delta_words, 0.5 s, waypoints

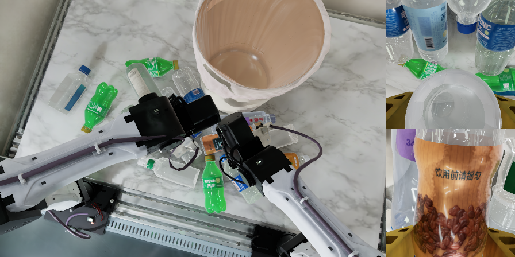R 98 703 86, -14 93 34, 38 37 -85, 54. L -81 602 135, -19 90 39, -77 11 -63, 59. Camera 759, 0 99 16, 100 0 0

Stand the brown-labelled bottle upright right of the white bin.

R right 3 up 24 near 5 tipnear 1 close 7 L close 10
